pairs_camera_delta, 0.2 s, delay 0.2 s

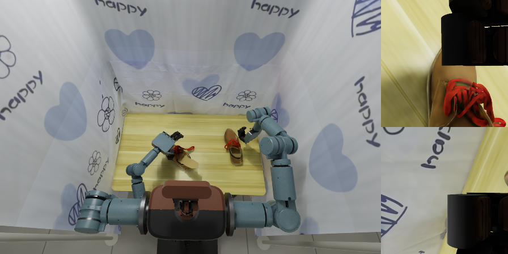R 352 -16 1313, -44 -72 54, 38 -69 -62, 144, tips -79 -43 124, -125 -203 92, -100 -217 86, -14 -81 62, 6 -92 53. L -121 139 1276, -12 58 81, 21 -78 59, 143, tips -81 47 121, -116 206 91, -90 219 86, -12 82 61, 8 92 53. Camera 1360, 1 -48 -88

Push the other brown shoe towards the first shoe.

R: position x=+10 y=-44 z=+27 rotation rx=+9.6 ry=-2.6 rz=-4.8 grip=+1 thumb thumb_x=+0 thumb_y=+0 thumb_z=+0 index index_x=+0 index_y=+0 index_z=+0 middle middle_x=+0 middle_y=+0 middle_z=-1 ring ring_x=+0 ring_y=+0 ring_z=+0 little little_x=+0 little_y=+0 little_z=+0 | L: position x=+0 y=+0 z=+0 grip=+2 thumb thumb_x=+0 thumb_y=+0 thumb_z=+0 middle middle_x=+0 middle_y=+0 middle_z=+0 little little_x=+0 little_y=+0 little_z=+1
